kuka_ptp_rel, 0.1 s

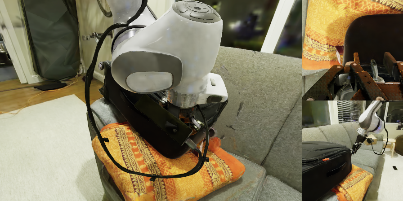R joints -34 38 24 -116 22 168 -38, 653 -95 297, 34 25 -91, -4 97 25, 45. Camera 325 -311 593, 61 63 -47, 73 -68 4

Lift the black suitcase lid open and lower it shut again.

PTP_REL {A1 -0.08, A2 -0.01, A3 0.04, A4 -0.06, A5 -0.01, A6 0.02, A7 -0.04}
GRIP(44.4)
